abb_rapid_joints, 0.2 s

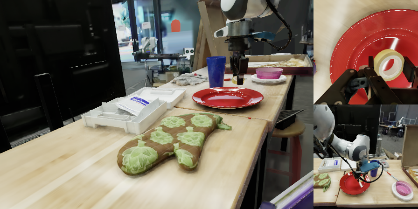R joints -14 -13 5 -146 1 132 -66, 419 -70 74, -3 1 -100, -82 57 3, 48. Camera -78 585 270, 82 -47 -32, -52 -85 -9
MoveAbsJ [-14.3,-13.4,4.6,-146.5,1.4,131.8,-66.4], vmax, fine, tool0;
g_MoveTo 47.6;

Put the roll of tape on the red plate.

MoveAbsJ [-12.1,-16.8,7.5,-148.8,2.5,132.2,-61.2], vmax, fine, tool0;
g_MoveTo 7.4;
